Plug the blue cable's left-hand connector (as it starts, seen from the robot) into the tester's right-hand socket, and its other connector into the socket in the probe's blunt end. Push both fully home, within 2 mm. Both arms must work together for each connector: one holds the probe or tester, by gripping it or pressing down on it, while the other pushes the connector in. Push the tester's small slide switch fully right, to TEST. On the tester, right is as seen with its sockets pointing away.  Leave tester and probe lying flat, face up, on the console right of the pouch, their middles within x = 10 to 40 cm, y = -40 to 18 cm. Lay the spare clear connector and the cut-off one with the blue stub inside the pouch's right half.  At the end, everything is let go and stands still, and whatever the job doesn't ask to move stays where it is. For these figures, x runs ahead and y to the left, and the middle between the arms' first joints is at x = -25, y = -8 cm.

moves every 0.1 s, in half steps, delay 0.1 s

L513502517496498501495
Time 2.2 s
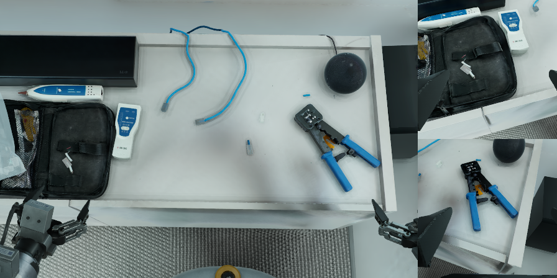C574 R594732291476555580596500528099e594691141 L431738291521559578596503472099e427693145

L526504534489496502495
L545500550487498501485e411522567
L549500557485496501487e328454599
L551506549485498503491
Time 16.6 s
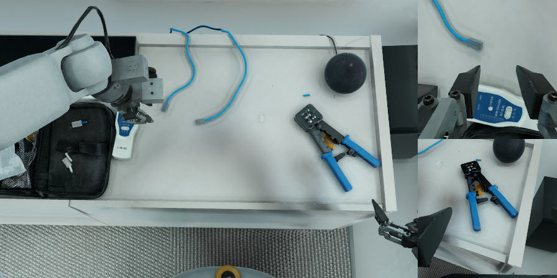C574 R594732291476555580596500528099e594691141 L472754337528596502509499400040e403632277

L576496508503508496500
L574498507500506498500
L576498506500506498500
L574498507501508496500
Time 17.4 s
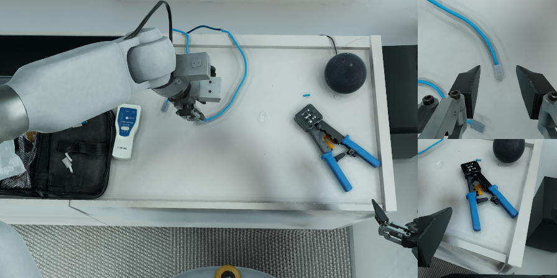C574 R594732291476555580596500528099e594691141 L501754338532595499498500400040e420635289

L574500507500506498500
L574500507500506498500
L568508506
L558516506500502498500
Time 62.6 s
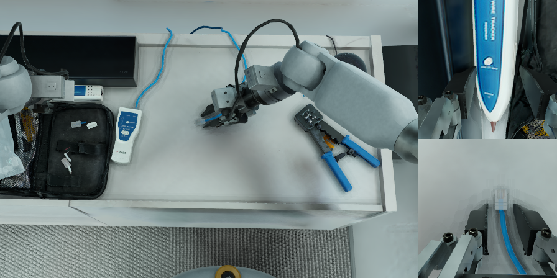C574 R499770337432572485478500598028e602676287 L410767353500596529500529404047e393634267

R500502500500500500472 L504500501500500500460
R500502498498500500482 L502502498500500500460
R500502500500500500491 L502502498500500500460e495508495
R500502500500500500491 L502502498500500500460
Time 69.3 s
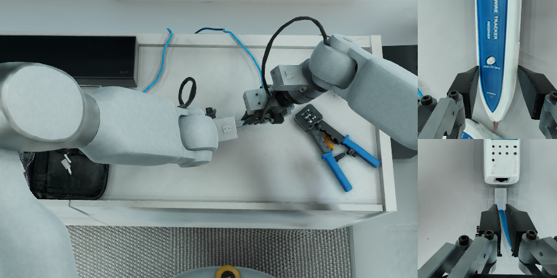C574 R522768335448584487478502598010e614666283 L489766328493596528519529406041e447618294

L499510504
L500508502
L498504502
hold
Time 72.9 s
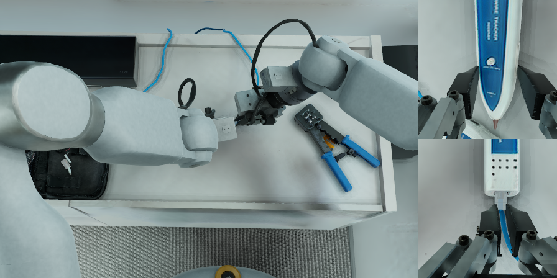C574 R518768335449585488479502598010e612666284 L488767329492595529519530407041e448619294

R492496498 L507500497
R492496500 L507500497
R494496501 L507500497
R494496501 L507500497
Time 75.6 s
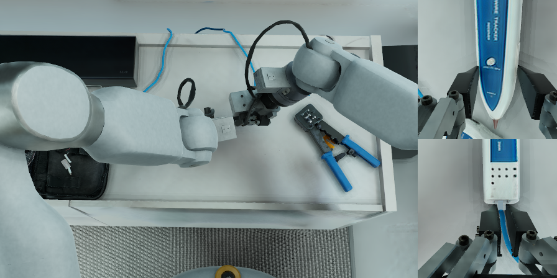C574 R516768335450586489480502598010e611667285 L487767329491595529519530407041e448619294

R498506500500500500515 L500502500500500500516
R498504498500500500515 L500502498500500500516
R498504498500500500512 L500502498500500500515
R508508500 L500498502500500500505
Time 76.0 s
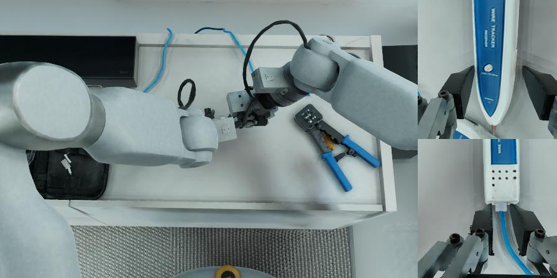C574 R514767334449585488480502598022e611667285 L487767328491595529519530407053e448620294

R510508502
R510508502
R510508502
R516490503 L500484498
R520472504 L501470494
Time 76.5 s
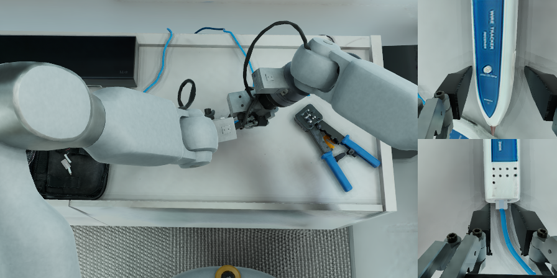C574 R515768334449585488480502598023e611666285 L487767328491595529519530407056e448619294

R527444508 L499450485
R531426508 L494440480
R529432510 L484432478
R521448506e521486488 L477430475
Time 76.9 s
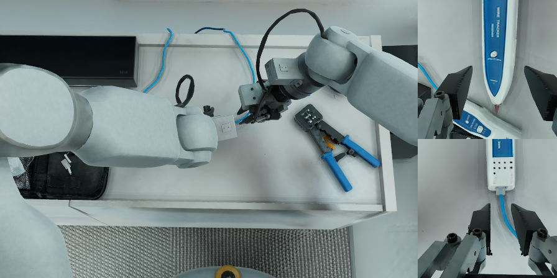C574 R521758336450586488481502598023e616662283 L487757326491595529519530407056e446611290

R508472500e512500492 L481450482e499444465
R500488500 L492476488e517462479
L491490492
L491490494
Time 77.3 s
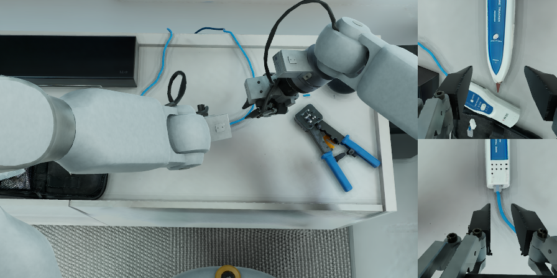C574 R523752336450586489481501598023e618660282 L484748324492595529519530407056e444602284

L493490494
L493490494e510484490
L493494494e514486493
L495498497
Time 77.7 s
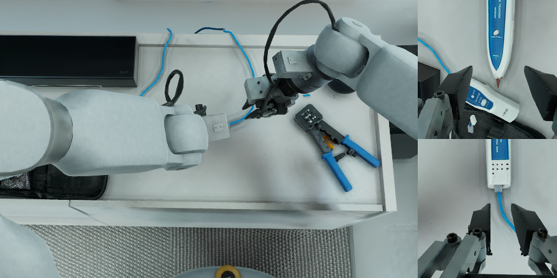C574 R523752336450586489480502598023e618660282 L483746323492595529519530407056e445599283

L496502497
hold
hold
hold
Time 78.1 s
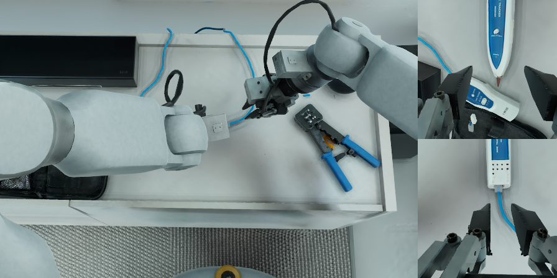C574 R523752336450586489480502598023e618660282 L483746323491595529519530407056e445598282

hold
hold
hold
hold
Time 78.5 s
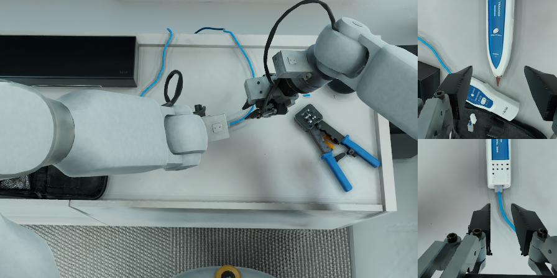C574 R523752336450586489480502598023e618660282 L483746323491595529519530407056e446598282

hold
hold
hold
hold
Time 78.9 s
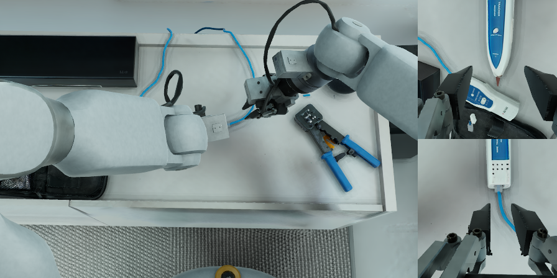C574 R523752336450586489480502598023e618660282 L483746323491595529519530407056e446598282

hold
hold
hold
hold
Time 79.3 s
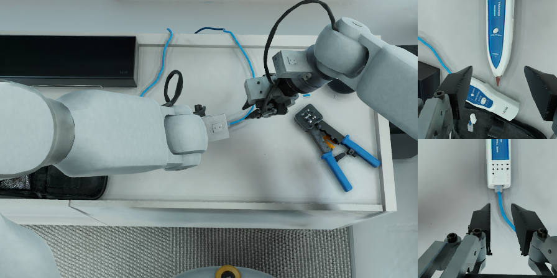C574 R523752336450586489480502598023e618660282 L483746323491595529519530407056e446598282

done
